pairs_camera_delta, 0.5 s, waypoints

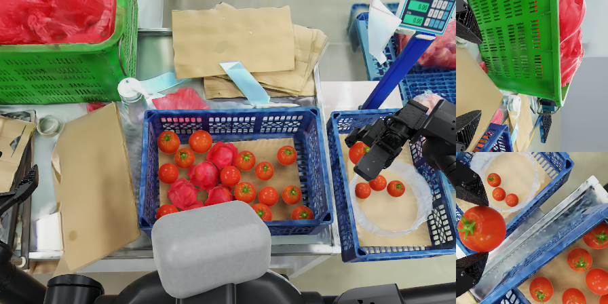R 356 7 1068, -5 26 96, -78 -61 13, 67. L -493 11 953, 33 -74 59, 94 31 -13, 92. Camera 1397, 1 -38 -92

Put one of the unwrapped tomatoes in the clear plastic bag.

R: position x=+97 y=+99 z=+108 rotation rx=-3.5 ry=+1.5 rz=+12.8 grip=-3
